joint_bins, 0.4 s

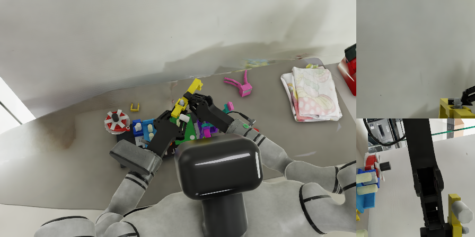R joints 2 90 -150 -118 -89 28 33, 356 -26 189, 78 62 -3, 11 -9 99, 10. L joints 2 -94 155 114 102 -29 -120, 326 4 171, 77 -64 0, -64 -77 0, 22. Camera -61 85 870, 47 -9 -88, -20 -98 0

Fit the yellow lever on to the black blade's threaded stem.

128 129 126 133 119 130 137 0 128 128 128 128 128 128 128 0
